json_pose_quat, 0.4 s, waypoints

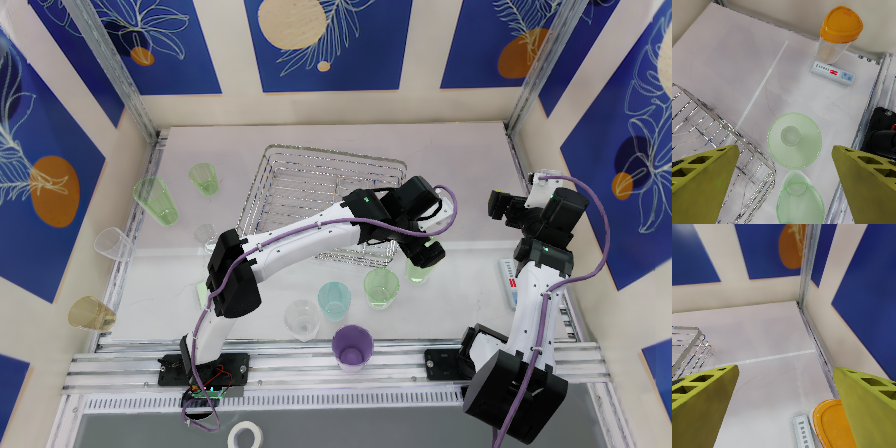R 304 -419 232, 88 -17 -44, -19 -98 0, 93. L 235 -194 196, 28 -55 -79, -90 -44 -1, 92. Camera -191 -7 950, 52 0 -85, -2 -100 -1
{"right": {"position": [0.304, -0.419, 0.232], "rotation": [0.050, 0.845, -0.082, 0.526], "gripper": 0.093}, "left": {"position": [0.235, -0.194, 0.196], "rotation": [0.168, 0.801, -0.504, 0.278], "gripper": 0.092}}

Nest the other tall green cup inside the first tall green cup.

{"right": {"position": [0.303, -0.418, 0.231], "rotation": [0.052, 0.845, -0.085, 0.526]}, "left": {"position": [0.229, -0.214, 0.182], "rotation": [0.180, 0.791, -0.513, 0.280], "gripper": 0.093}}
